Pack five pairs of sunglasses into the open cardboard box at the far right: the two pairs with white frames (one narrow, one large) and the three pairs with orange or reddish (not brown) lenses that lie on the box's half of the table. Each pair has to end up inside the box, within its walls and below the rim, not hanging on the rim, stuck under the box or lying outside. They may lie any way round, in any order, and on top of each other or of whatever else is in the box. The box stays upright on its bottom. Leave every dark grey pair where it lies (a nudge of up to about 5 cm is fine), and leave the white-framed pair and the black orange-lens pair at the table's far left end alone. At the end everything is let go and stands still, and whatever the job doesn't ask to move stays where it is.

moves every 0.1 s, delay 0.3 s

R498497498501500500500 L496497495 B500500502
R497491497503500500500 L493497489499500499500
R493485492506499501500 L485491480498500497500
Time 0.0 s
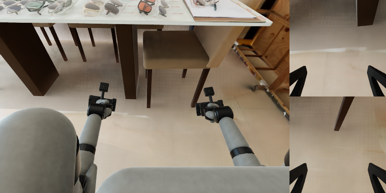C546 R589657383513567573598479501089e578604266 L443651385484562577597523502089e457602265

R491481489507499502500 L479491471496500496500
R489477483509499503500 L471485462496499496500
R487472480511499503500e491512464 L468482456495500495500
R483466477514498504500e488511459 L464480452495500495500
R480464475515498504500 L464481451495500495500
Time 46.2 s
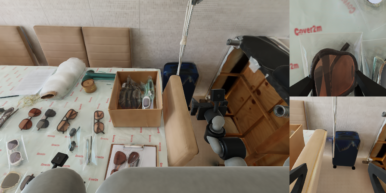C546 R565616359500519598600496501089e565611226 L418670291509594533597500475042e477608213

L495445532506516494500
L496447549506517495500
L498454557506515495500
L505464564506511494500e444492530
L507471564505506495500e447488531
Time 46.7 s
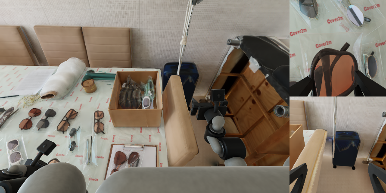C546 R565616359500519598600496501089e565611226 L414649298522591536591495459042e468607217

L510476565505501497500
L510477567506497498500
L515479567506492499500e476490542
L516479565506489499500e480489542
L522479562505488500500
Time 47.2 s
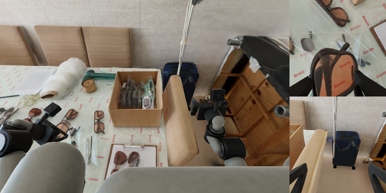C546 R565616359500519598600496501089e565611226 L419634330534584541585491448042e447605233

L525479562506486501500
L533478560507484501500
L536477557507483500500
L544478551506484500500
L548477547506485500500
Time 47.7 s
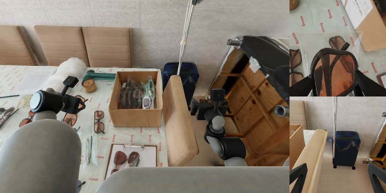C546 R565616359500519598600496501089e565611226 L430625361524580555594496466042e445603256

L557481538505487500500
L561484532504488500500
L559493521503492499500
L553498514503494498500
L538504507502496499500
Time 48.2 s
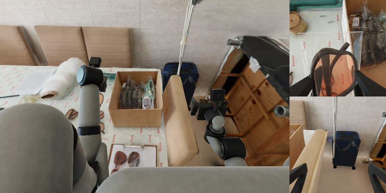C546 R565616359500519598600496501089e565611226 L452617383505575566600501491042e465602276

L532510503
L519508501
L514505500500499500500
L507502500
L504501500
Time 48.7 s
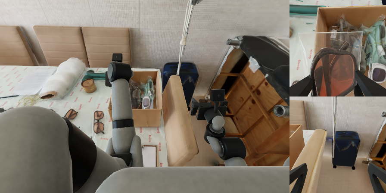C546 R565616359500519598600496501089e565611226 L473617389500572569600501499042e486601280

hold
hold
L501507501
L501514501
L501528499497500499500
L499538498496499499500
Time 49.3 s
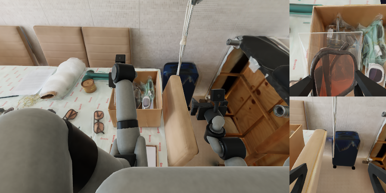C546 R565616359500519598600496501089e565611226 L475617389500572569600501499042e489601279

L501543499497499499500
L503543499498500498500
L502543499
L501541499
L502534499
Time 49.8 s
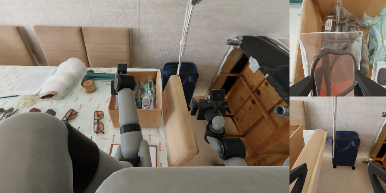C546 R565616359500519598600496501089e565611226 L475633389499574567600501499042e492602278

L502526499
L502516500500500499516
L502512500500499499516
L501506501500499500511
L501502500
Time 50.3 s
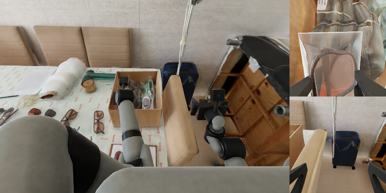C546 R565616359500519598600496501089e565611226 L475650389500575566600501499044e494602276

hold
hold
hold
hold
hold
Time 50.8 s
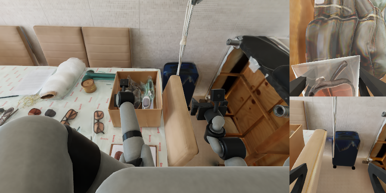C546 R565616359500519598600496501089e565611226 L475653389500576566600501500057e494602276

hold
L502492500
L503486500
L504473498
L504464497
L496451496
L488446494499501500500
L468446495502502501500
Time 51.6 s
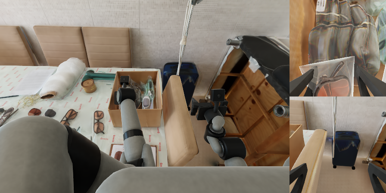C546 R565616359500519598600496501089e565611226 L477645389499575566600500500057e494602276

L457452496503503500500
L441478489501502501506
L437495486500502501506
L442518479494503501509
L449528475489502501506
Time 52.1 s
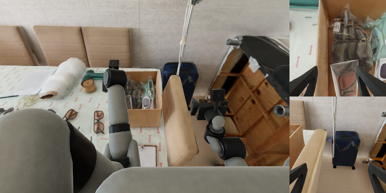C546 R565616359500519598600496501089e565611226 L465622387503574568600499497058e482603277

L463539470485502502507
L474547464482501502505
L487543466486500501500
L496541467490500500500
L503532473494500500500
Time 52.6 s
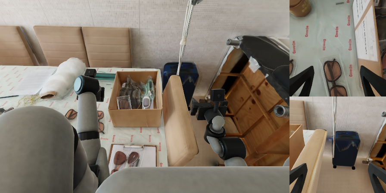C546 R565616359500519598600496501089e565611226 L440632376502582557600501495069e464604272

L504523479496500500500
L504514487
L503508492
L502503496
L501501498
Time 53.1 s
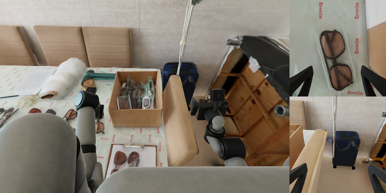C546 R565616359500519598600496501089e565611226 L439650362503590544600499495070e462607265

hold
L499498500
L499498500
L500498500
hold
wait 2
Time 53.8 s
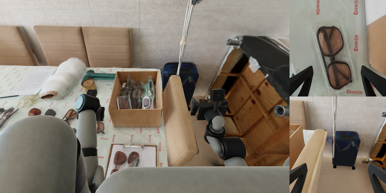C546 R565616359500519598600496501089e565611226 L439651361503589545600499495070e463608263

hold
L499502506498499500510
L497504513497497500510
L496507519494493500506
L495508521492489500500
L496516520493489500500
L497523519495492500500
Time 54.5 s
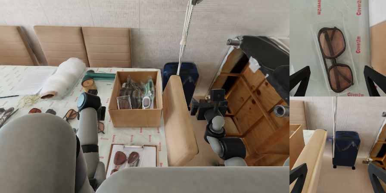C546 R565616359500519598600496501089e565611226 L439653364501591542600500497079e464606268

L501525514498497499500
L503523507
L502517504
L502514502
L502507503
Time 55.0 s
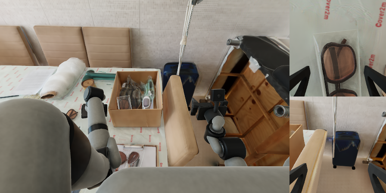C546 R565616359500519598600496501089e565611226 L436664371495594533599502510079e471599283

L501505502
L501504501
L501504501
L501502501500500499495
L501500501500500499495
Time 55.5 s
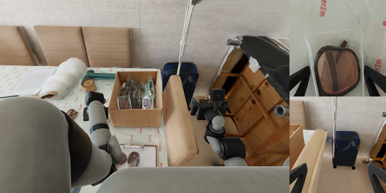C546 R565616359500519598600496501089e565611226 L436669371495594533600502510079e473598285

L500499501500499499492
L500499501500499499492
L501500501500500499492
L501499501501500500492
L501499500500500500492
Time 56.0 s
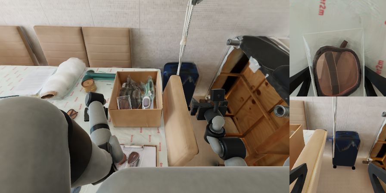C546 R565616359500519598600496501089e565611226 L436670371495594533599502510071e473598285

L501500500500500500492
L500500500500500500492
L500499500500500500492
L500499500500500500492
L500499500500500500492
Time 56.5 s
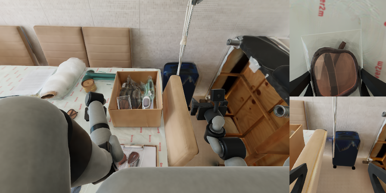C546 R565616359500519598600496501089e565611226 L436670372496594533599501510055e473598285

L500500499500500500492
L500499500500500500495
L500492502501500500495
L500484503501500500506
L499469506503501500500
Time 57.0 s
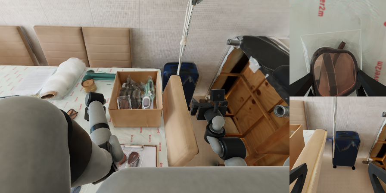C546 R565616359500519598600496501089e565611226 L436670372496594533599501510048e473598285

L500460508504502500500
L499447514506503501500
L502441518507504501500
L507437522509505501500
L509434526511505501500
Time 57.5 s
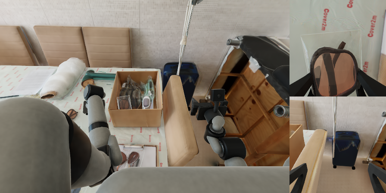C546 R565616359500519598600496501089e565611226 L437657376497592539600500508048e471599284

L518436529512505500500
L525440529512504500500
L541452525511502500500
L553460521511500500500
L565479513508499499500
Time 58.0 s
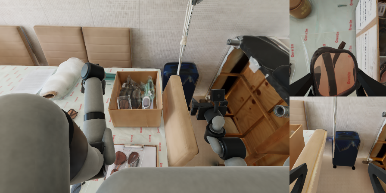C546 R565616359500519598600496501089e565611226 L443628387500584554600500500048e469596286

L568494505506499499500
L563507499504499498500
L553508498503499498500
L537505499
L530504499502500500500
